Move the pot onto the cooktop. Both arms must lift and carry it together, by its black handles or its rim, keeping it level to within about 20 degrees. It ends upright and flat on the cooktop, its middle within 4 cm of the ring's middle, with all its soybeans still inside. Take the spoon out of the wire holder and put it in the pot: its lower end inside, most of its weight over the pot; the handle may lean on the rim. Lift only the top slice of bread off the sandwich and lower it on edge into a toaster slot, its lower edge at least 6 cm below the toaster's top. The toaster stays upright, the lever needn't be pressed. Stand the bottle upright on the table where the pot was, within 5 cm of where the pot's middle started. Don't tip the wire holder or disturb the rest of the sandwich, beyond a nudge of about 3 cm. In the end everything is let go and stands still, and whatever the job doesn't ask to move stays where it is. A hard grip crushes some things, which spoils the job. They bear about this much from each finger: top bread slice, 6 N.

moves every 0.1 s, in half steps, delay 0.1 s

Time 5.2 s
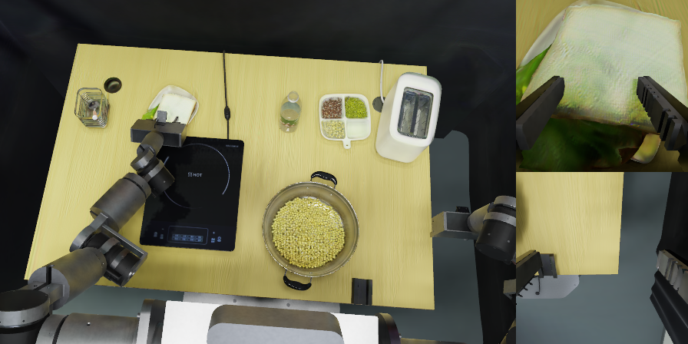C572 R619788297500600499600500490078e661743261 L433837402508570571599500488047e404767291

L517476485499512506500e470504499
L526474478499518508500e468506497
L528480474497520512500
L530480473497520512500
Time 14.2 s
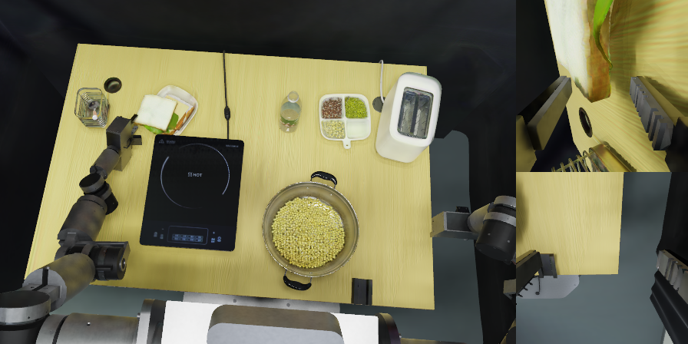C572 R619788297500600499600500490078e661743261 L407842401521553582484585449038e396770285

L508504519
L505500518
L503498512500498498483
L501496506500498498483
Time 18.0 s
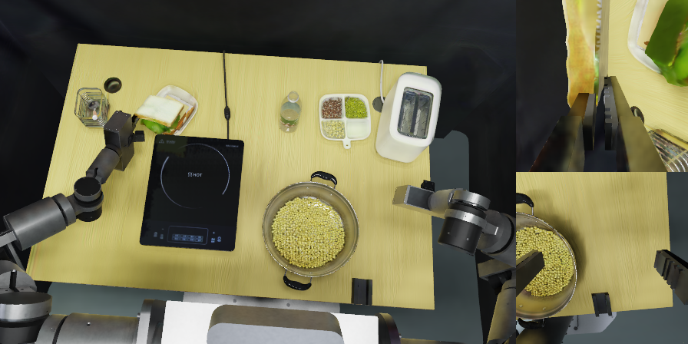C572 R591784321494597525595513472073e645743278 L421802389525546585486589457004e355754286

R402482574525520512495 L588440473500506500500e531518511
R401480569525518514500 L590442470498506498500
R402480556528520522495e428538508 L592442472498508498500
R404478548529524530495e433554490 L592440474500508498500e556524519
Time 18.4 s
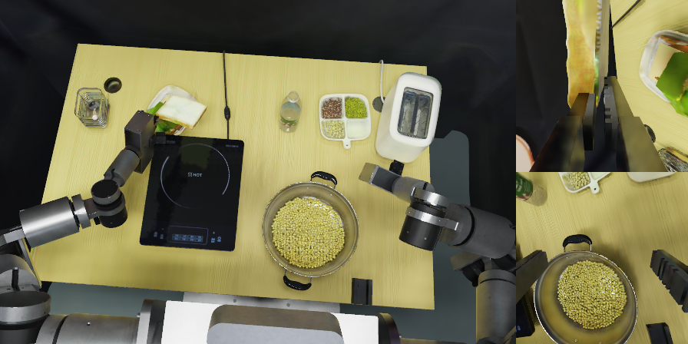C572 R573780335490590542589527462069e633745284 L438791384529546584484589457004e360755289

R405478534529524538494 L592448472500508500500e567536510
R406476526532524543495 L594458472498508498500
R408476524534526543494 L596464474500508498500
R408474524534526543495 L598468474500508500500e587528509
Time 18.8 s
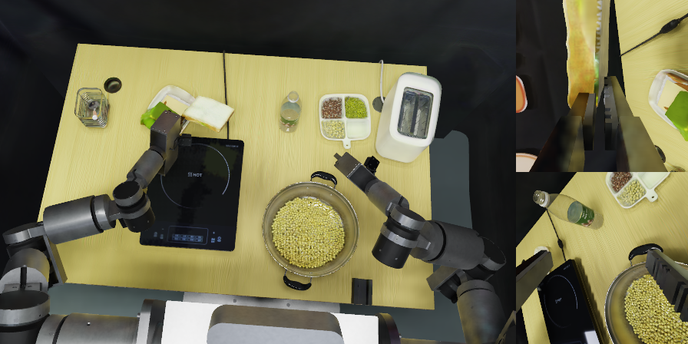C572 R553775343477573564568560457062e621756279 L458781378534546582482589458004e374760294

R408474522534524543495 L598472474498508500500e595530502
R409474522534524543500e431554444 L598474474498508498500
R421478519529522538500e434540451 L598474474500508500500
R431482514523518532500 L598472474500508500500e594510498
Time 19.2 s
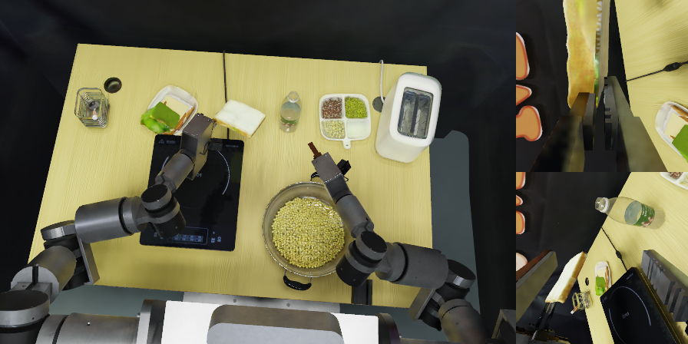C572 R532769348472543586532588466057e608767269 L481774372540546579479589458004e394764296

R453486510516512521500 L588476477500508500500e589514486
R468490505511508513500 L577480480498506498500
R486496503506504505500 L551486488
R496500500 L533490491500504500500e542512478
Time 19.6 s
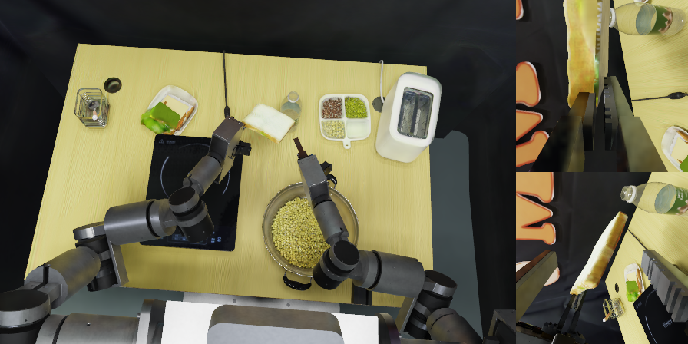C572 R525767350474532591520594472057e601770265 L496770368543547577478588459004e407765295

Re505494512 L514496495e526516478
Re505494512 L504502496
L500502500
hold
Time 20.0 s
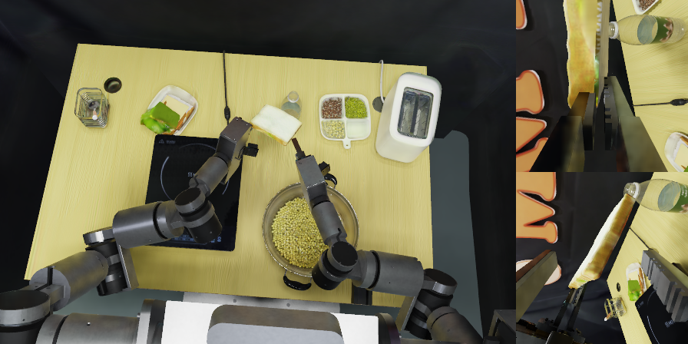C572 R525767350474532591520594473057e601769266 L499769367544547576476588459004e412766293

hold
hold
R495506506492506519487
R491510513485512537487
R485514517480514548487
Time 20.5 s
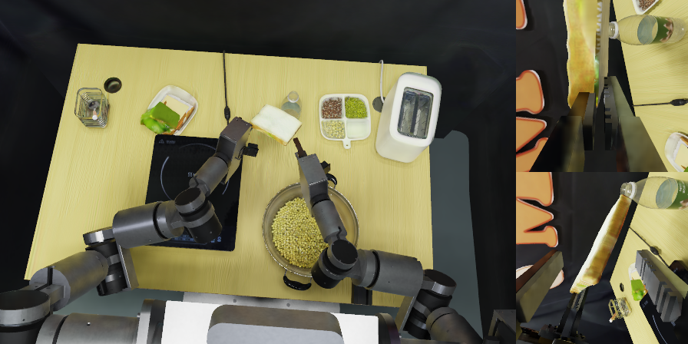C572 R524768351473533591506594467046e600770265 L499769367544547576476588460004e412766293

R486518521478516554490
R484518527485512537488e491492511
R487518531492508521490e498484526
R487514533497504512490
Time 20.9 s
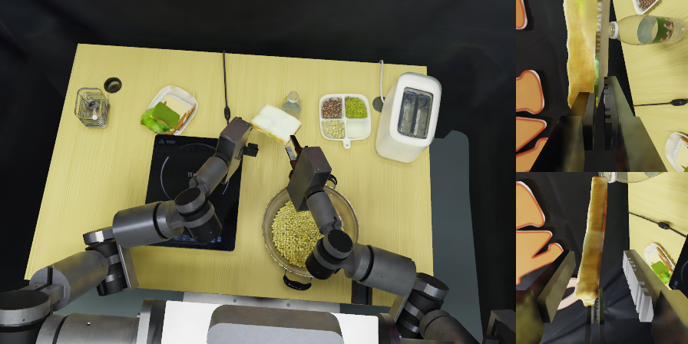C572 R521772357472536589475587458031e596770264 L499769367544547576476588460004e412766293

R489514533497502508492
R490508525499502506500
R493506517e504484524
R497504508500500500489e508486521
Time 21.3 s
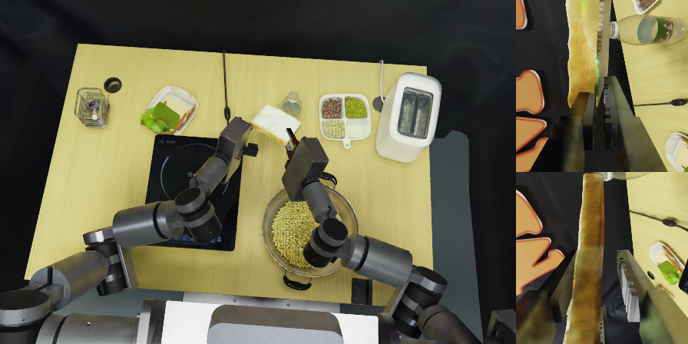C572 R519774362471536589471585456024e595768267 L499769367544547576476588460004e412766293

R500500504500500500489
R500500500500500500495
hold
hold
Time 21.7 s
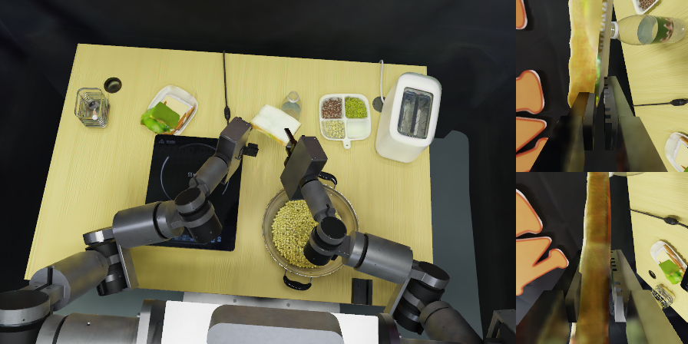C572 R519774363471535589470585457014e596766269 L499769367544547576476588460004e412766293

hold
R500500502500500500493
R500500500500500500493
hold
hold
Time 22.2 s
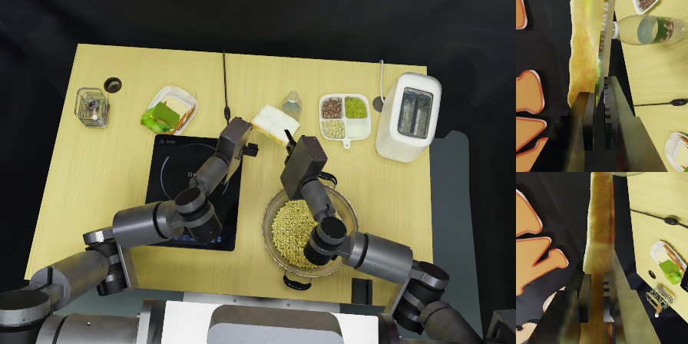C572 R519774363471536589470585457006e596766269 L499769367544547576476588460004e412766293

hold
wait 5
L500500500500500500526
L500500500500500500526
L500498500500500500509
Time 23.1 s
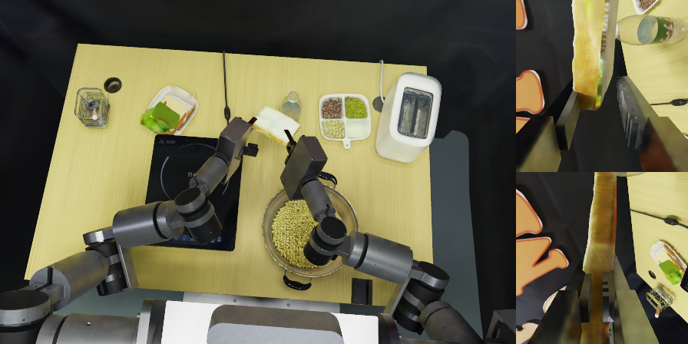C572 R519774363471536589470585457006e596766269 L499769367544547576476588460026e412766293

hold
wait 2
L493492487500500500504
L484484471
L478490458494496497507e517526460
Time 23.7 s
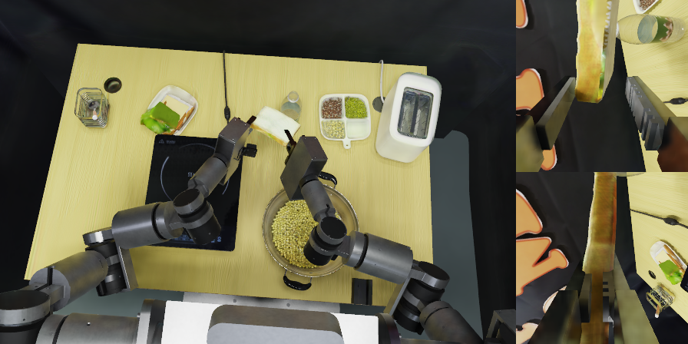C572 R519774363471536589470585457006e597766270 L497767364544547576477588459034e413767291

Re509490515 L476500452485492493506e530532447
R524496504497496488500e533480529 L480528448468482483507
R551492510496490474500 L484552449458474477505
R571490514495486466500 L490568449450470474506
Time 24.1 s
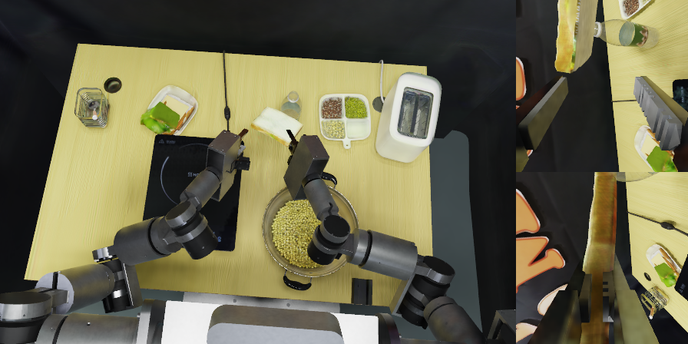C572 R523774363471540587480587454006e602763274 L493773354540557571492580440045e418772281

R584490515494484458500 L492576449445468470505
R598488516492482453500 L496576448445464468500
R604488517492480451500 L500574448447462470500e512508471
R606488519492482451500 L508566447451458472500e508504481
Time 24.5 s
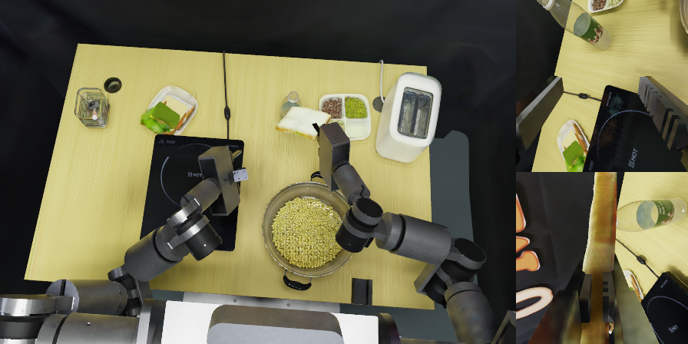C572 R540772366474551582513586450006e615755281 L491786345539572557524552418049e426775271

R606488519492482451500 L510560449454454476500
R604494523494482450500 L518556446454452476500
R603500525494482452500e541466507 L520554446456450476500e501504490
R597510530492484454500e528482500 L518554446458452475500
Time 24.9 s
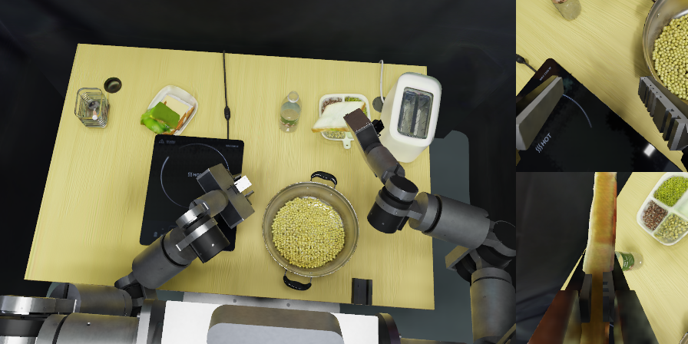C572 R565769372486564576556569453006e629742287 L495800333537583542565510425049e429776266

R591518532492486458500 L518554446458452475500
R591520534492484458500 L520554446456450476500e491508487
R589524537492484458500 L520554448456452476500e489508485
R590526539494486458500e504500498 L516550452460456477500
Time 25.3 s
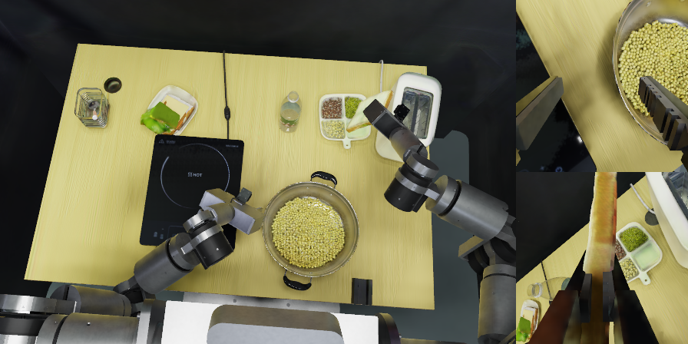C572 R583774379498571571580544459006e634738288 L499812321540587528586475456049e428777262

R590526539494486458500e496512496 L516544454464460479500
R583528535493486462500 L513530467475472486500e485508489
R583524535495486462500 L506520479483482491500e479506508
R573518530495490466500 L501510494494492497500
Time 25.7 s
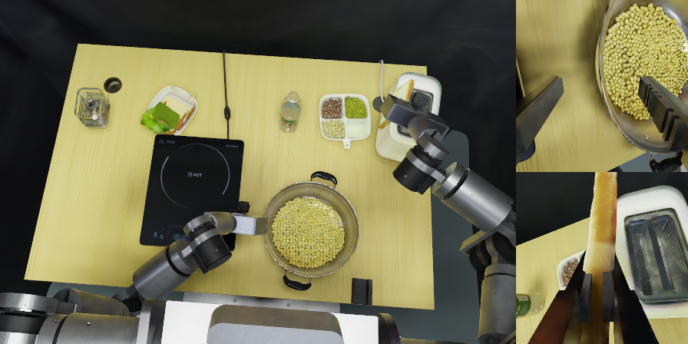C572 R599779386509572569593519468006e635737288 L501819314544588520589459482049e426779258

R560516525496492472500e490510501
R542510517498494482500e488522495 Le478502526
R525510508499498490500 Le473502532
R512502505
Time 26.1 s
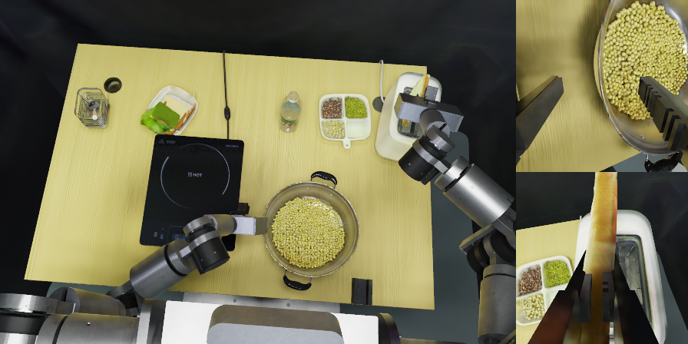C572 R611782391518571568596501473006e634738288 L501820314545587519589458485049e423779260

R504500502
hold
hold
hold
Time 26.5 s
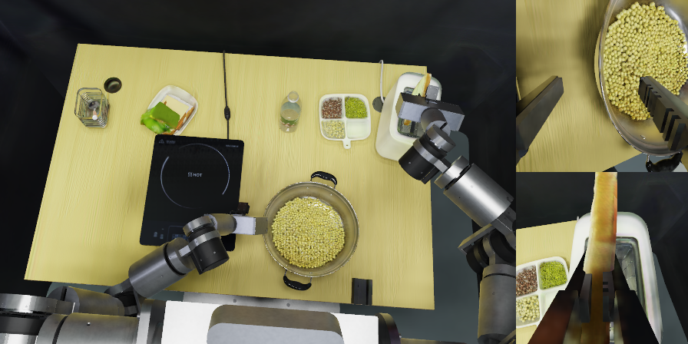C572 R612783391519571568596500474006e634738288 L501820314544587519589458484049e422779262

hold
hold
hold
hold
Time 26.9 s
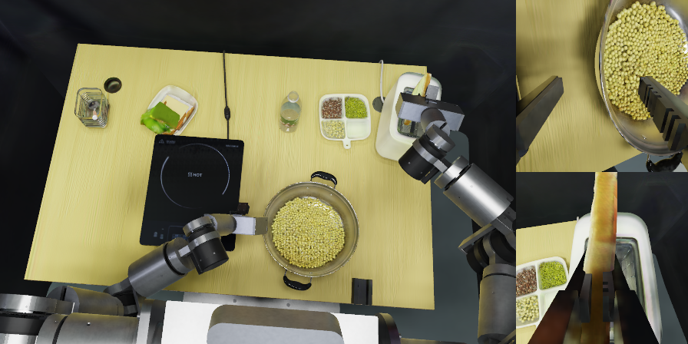C572 R612782391519571568596500474006e634738288 L501820314544587519589458484049e422779262

R500508504500494500500
R501518508498488500500
R501530506498490500500
R498538504500494500500e491532487
R500544502e485538485
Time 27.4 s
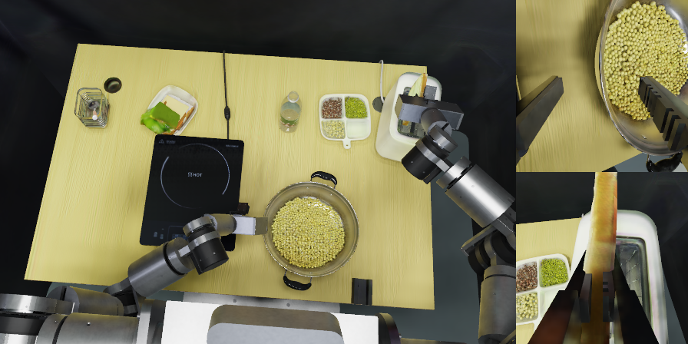C572 R612787393515571569598500480006e634739287 L501820314544587519589458485049e422779262

R498548498
R498552498
R500556500
R500556500
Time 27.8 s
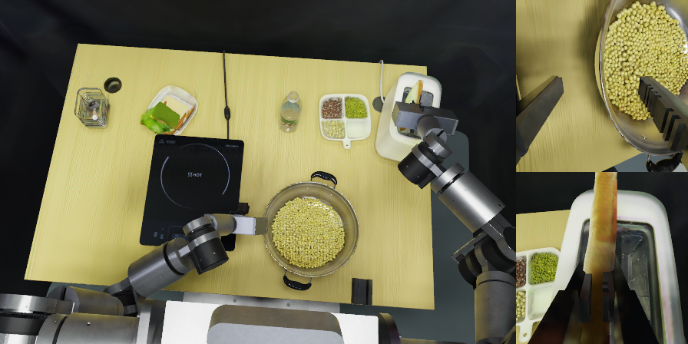C572 R612799393514571569598499480006e632746284 L501820314544587519589458485049e422779262

R500554498
R498546498
R498536500e483520491
R500524500e485516493
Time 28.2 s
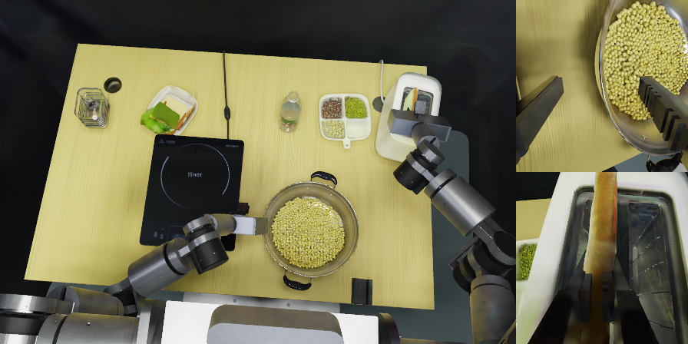C572 R612808392514571569598499480006e629749283 L501820314544587519589458485049e422779262

R498514500
R498506500
hold
hold
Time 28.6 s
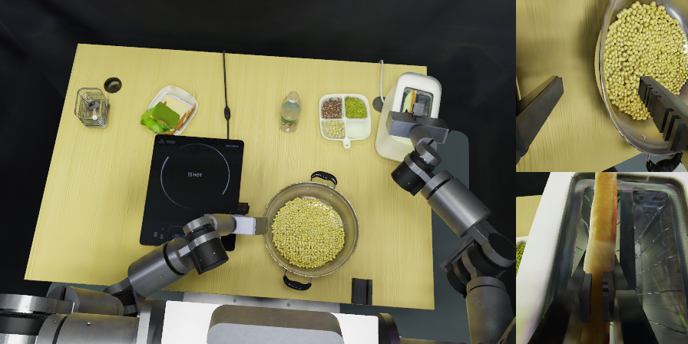C572 R612810392514571569598500480006e627751282 L501820314544587519589458485049e422779262

hold
R500500500500498500512
R500500500500498500512
hold
hold
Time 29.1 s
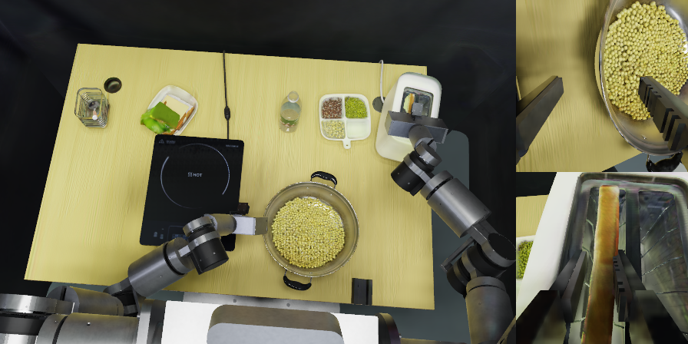C572 R611810393513571569598500481017e627751282 L501820314544587519589458485049e422779262

hold
hold
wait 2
R499488494
R499476488
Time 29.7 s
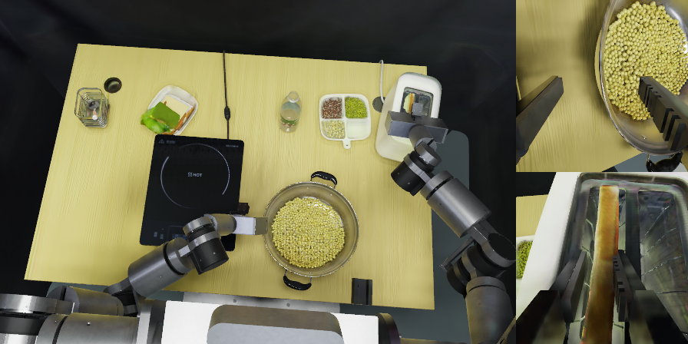C572 R611810392513571569598500482017e628751282 L501820314544587519589458485049e422779262

R498464478
R495454470
R494448456
R491444445
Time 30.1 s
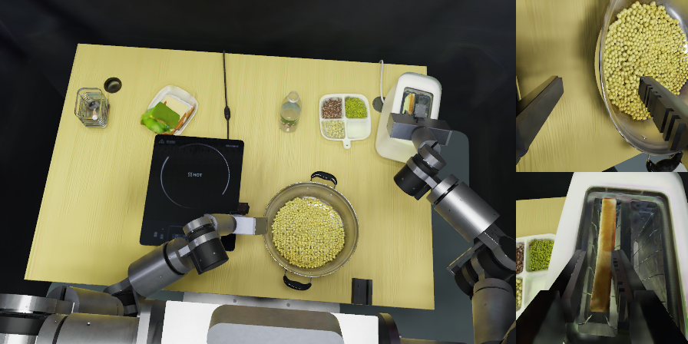C572 R609801387513571569598500482017e633751280 L501820314544587519589458485049e422779262

R490458427500496498507
R487472415500492498507
R482498401500484496507
R479516391499478494505
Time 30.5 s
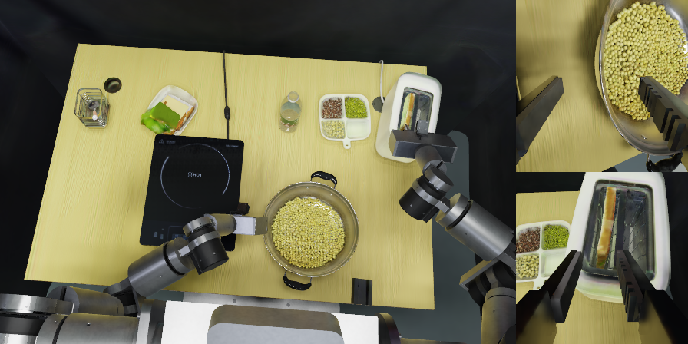C572 R606793371510571570599499487025e641753272 L501820314544587519589458485049e422779262

R476530386499476492506
R476534384499476492505
R476534384499476494507
R474534384499474494505
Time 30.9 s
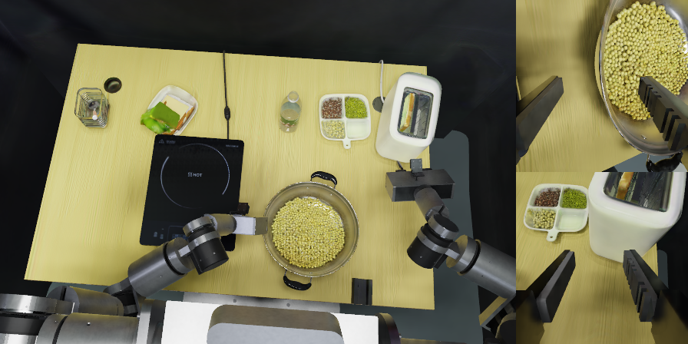C572 R600800343500571571600494507037e651758254 L501820314544587519589458485049e422779262

R474536382497474492506
R474534382497474492505e522510408
R474534386498476494505e518506404
R472534388498478498500
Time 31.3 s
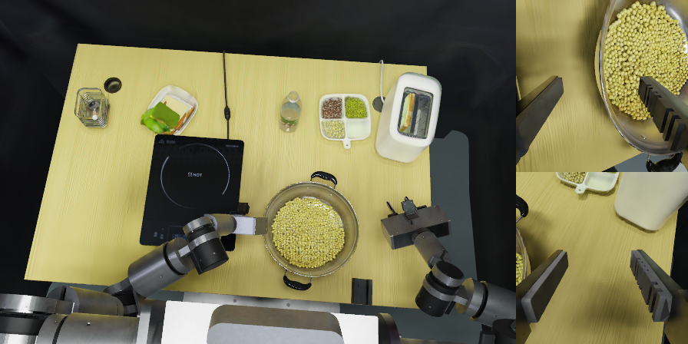C572 R594806319490572569596489526045e656760235 L501820314544587519589458485049e422779262

R472534408491488511500
R472532426484500521500
R470532452475516534500
R469532470468526547500
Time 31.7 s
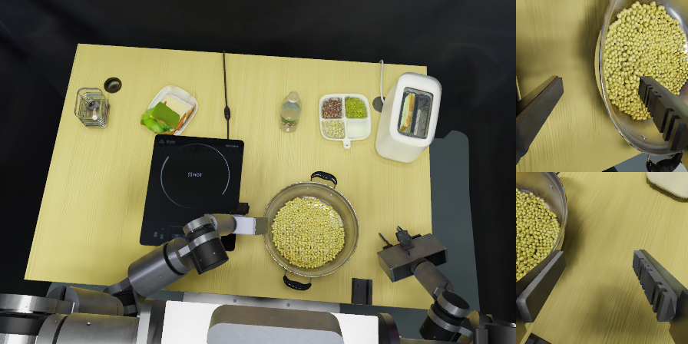C572 R589813304480576562596501530046e656761220 L501820314544587519589458485049e422779262

R470528482466530551505
R470530482466530551505
R473526486470528547500
R477524488471526543500
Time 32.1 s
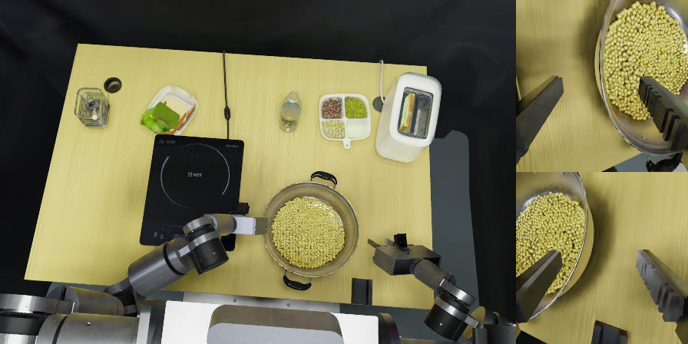C572 R582819300463579549591540504050e655762217 L501820314544587519589458485049e422779262

R483516491480518530500
R489510493487510517500
R496504496495504508500
hold
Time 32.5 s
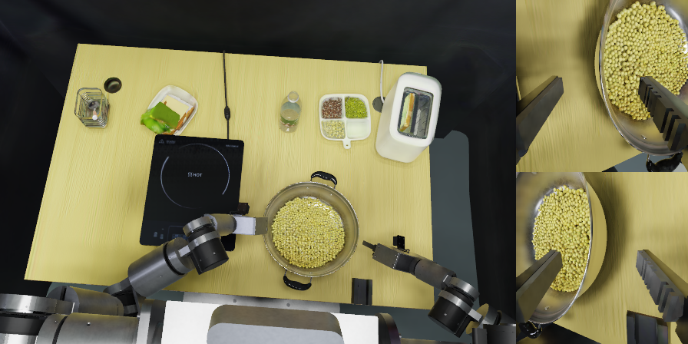C572 R579822298454577544582556487050e655762215 L501820314544587519589458485049e422779262

Re494506497
Re494506497
hold
hold
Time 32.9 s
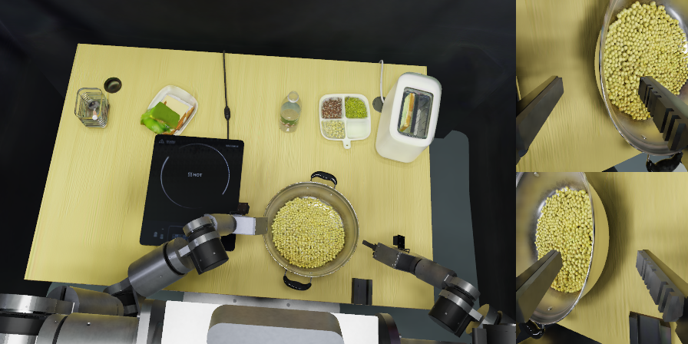C572 R579822298453576544581557487050e655762215 L501820314544587519589458485049e422779262

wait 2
R493510507 L506508501
R485520513 L510518505
R478526520498502500491 L513526507498502500491
R474530524498502500491 L515530509498502498491e490496525
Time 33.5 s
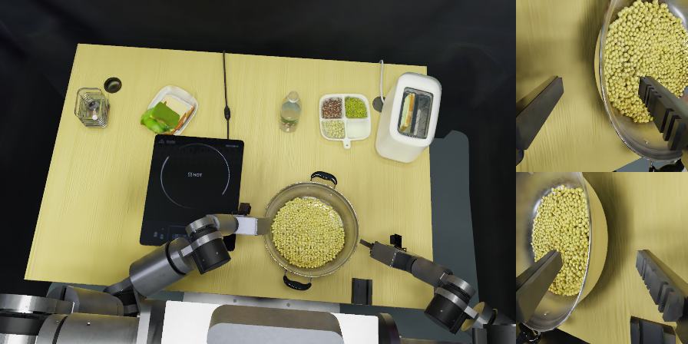C572 R577825300453577544581557486048e653764216 L502823314544588519589458484047e422779263

R476530524500500500489 L517532511500500498489e488496525
R480528522500500500491 L515534509500500500492
R481526518500500500493 L517530507500500500493
R481526516500500500494 L517528507500500500495
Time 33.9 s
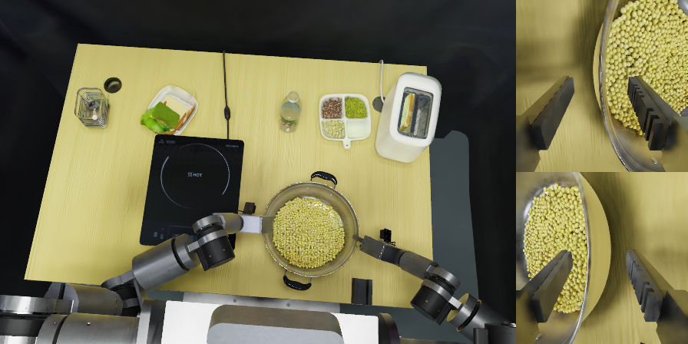C572 R573831304454577543581557485035e647768221 L506829316545587518589457484034e421778266

R487520511 L513522507
R491512509 L508514503
R496504504500500500483 L504506502500500500482e495498512
R498500500500500500483 L500502500500500500482e493498511
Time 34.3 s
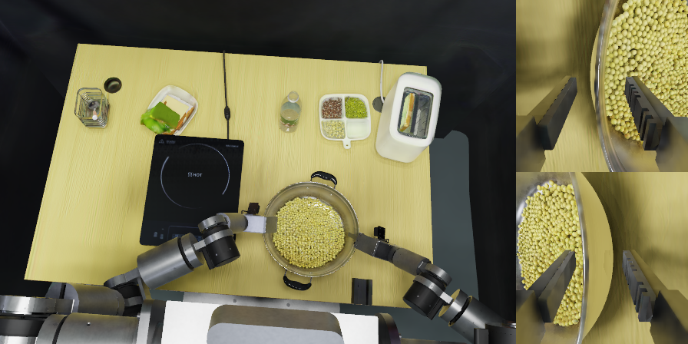C572 R570835306454577543581557484021e644770223 L508833317545587518589457485020e422778267

R500500500500500500493 L500500502502502500494
hold
hold
hold
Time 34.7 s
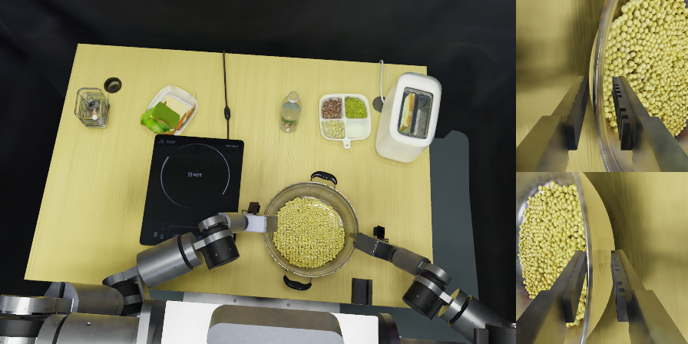C572 R570835306454577544581557485016e644770223 L508833317545587518589457484015e422778268

hold
R500500500500500500485 L500500500500500500485
R500500500500500500485 L500500500500500500485
R500500500500500500493 L500500500500500500494
R500500500500500500493 L500500500500500500494
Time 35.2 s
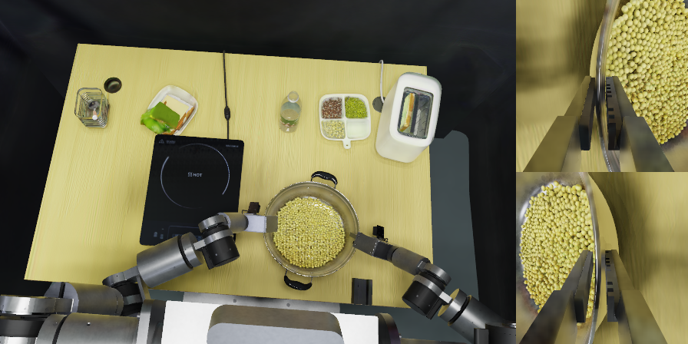C572 R570834307453577544581557485009e644771223 L508833317546587518589457484007e421778268

R500500500500500500493 L500500500500500500494
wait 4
R498490500 L496490500
R494480501 L494480501
R486470503 L486470503
R483464507 L483464507
R473458510 L473460510
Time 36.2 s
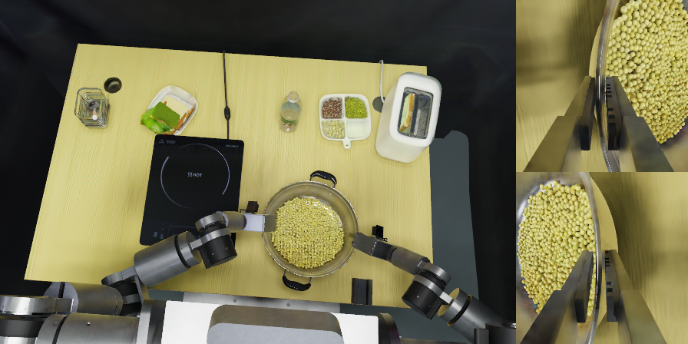C572 R568830306454578543581557485008e643771225 L506828317546587518589457484007e420778269

R463454513 L463456511
R451454518 L451456516
R444456521 L444460521
R434462528 L432468526e450498526
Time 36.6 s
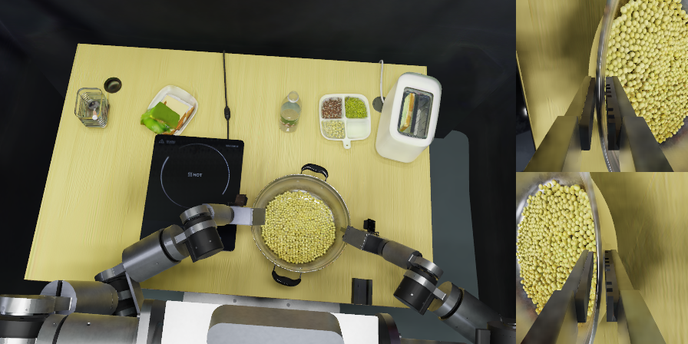C572 R558821310454578543581556485008e636774232 L497818320546587518589457484006e414778272

R426470530 L424474528e442498527
R417478535 L417484535
R413486539 L413492537
R409488540 L411494540
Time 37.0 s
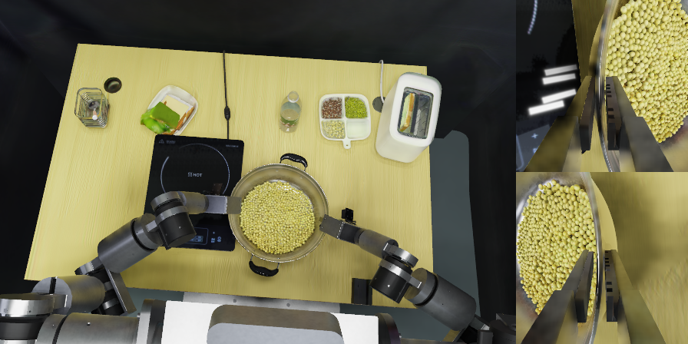C572 R544817316454578543581556485008e624777242 L482815326546587517589457484006e404777276

R409488540 L409494540
R411490544 L411496542
R412492546 L412498546
R414496547 L414500549
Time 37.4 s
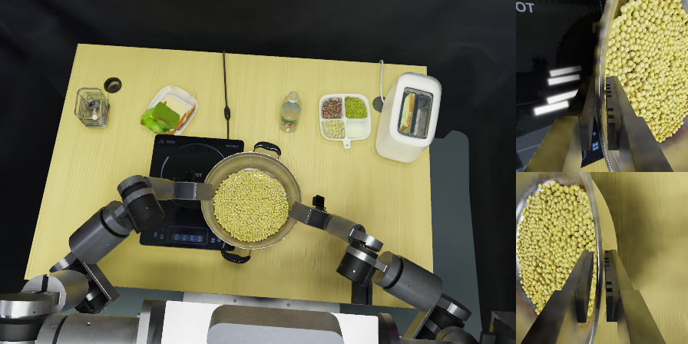C572 R523816326454578543581556485008e606775255 L462814336546587517589457484006e389775279

R414498549 L414502549
R414496549 L414502549
R414496549e441452561 L414502549
R420498549e445444563 L420504549
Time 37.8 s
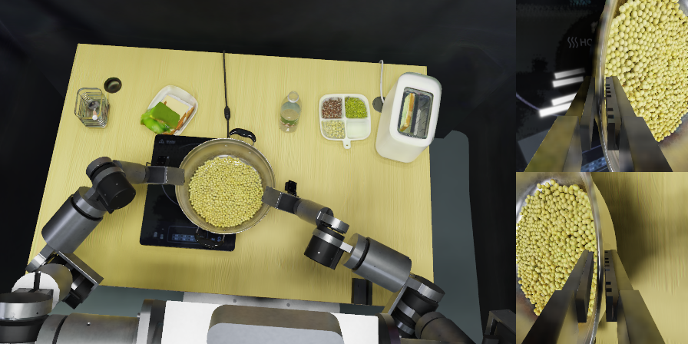C572 R507816335454578543581556485008e592769264 L446814345546587518588456484006e379771282

R426500548 L426506546
R435506540 L435510540
R443508535 L443514535
R456510530 L458516526
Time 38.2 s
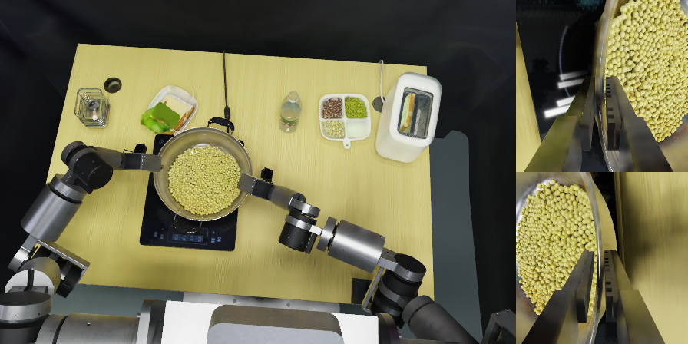C572 R493818344454578543581556485008e580757274 L431816354546587518589457484006e372766284

R474512526 L472518520
R485510517 L483516511
R493508513 L491512507
R497506506 L494510502
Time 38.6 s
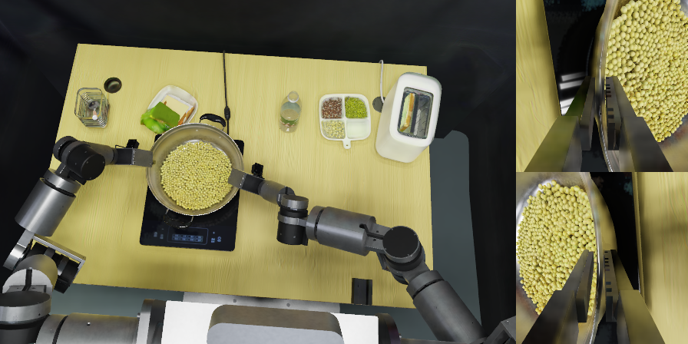C572 R487821348454577544581557485008e575741285 L426819358546587518589457484006e370764285

R496502504 L498506500
hold
hold
hold
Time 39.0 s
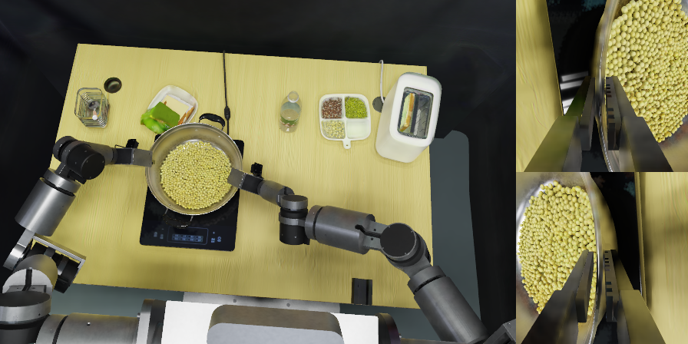C572 R487821348453577544581557486008e574739286 L426819358546587518589457484006e370764285

hold
R500500500500500500516 L498500500500500500516
R500500500500500500516 L498500500500500500516
R500500500500500500506 L500500500500500500507
hold
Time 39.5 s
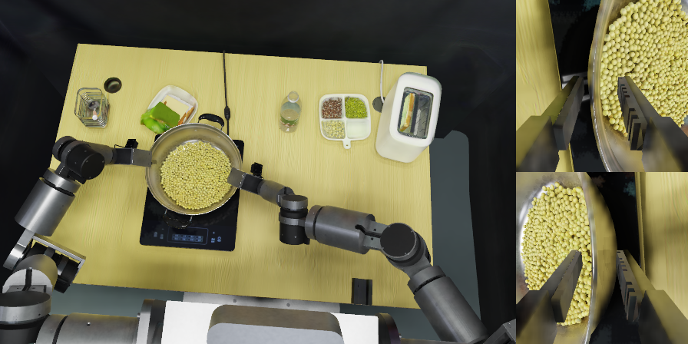C572 R487821348453577544581557486023e574739286 L425820359546587518589457483022e370764285

hold
hold
R500500500500500500513 L500500500500500500514
R500500500500500500513 L500500500500500500514
hold
